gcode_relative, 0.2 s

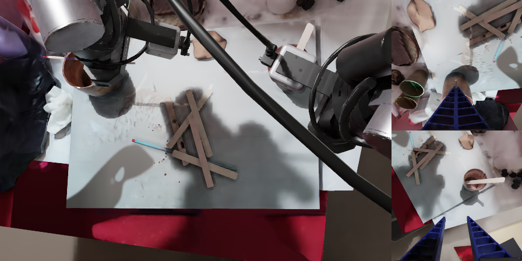R 294 -200 162, 19 38 -91, 90 -44 0, 39. L 381 112 120, 1 8 -100, -99 10 0, 2. Camera 136 -204 859, 17 25 -95, 4 -97 -25

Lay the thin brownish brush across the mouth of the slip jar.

T1 G91 G1 X0.0 Y0.0 Z0.0 A0.0 B0.0 C0.0 S40.0
T2 G91 G1 X3.6 Y2.3 Z0.4 A0.5 B0.1 C1.9 S0.0
